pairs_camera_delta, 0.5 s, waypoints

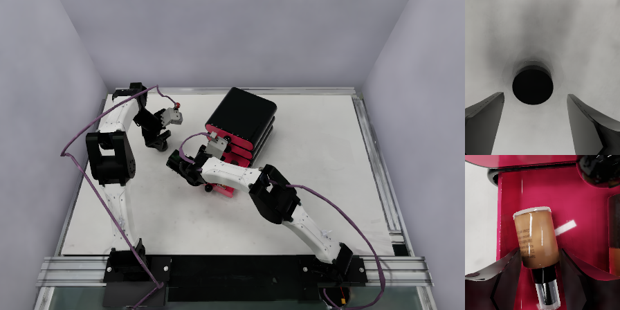R -86 36 1063, 25 -33 91, 87 49 -7, 38. L -282 -60 1090, 41 40 82, 25 82 -52, 71. Camera 965, 0 -51 -86

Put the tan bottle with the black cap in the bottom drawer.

R: position x=+0 y=+0 z=+0 grip=-38 | L: position x=-15 y=+6 z=+17 rotation rx=-0.1 ry=+0.0 rz=+0.0 grip=+1
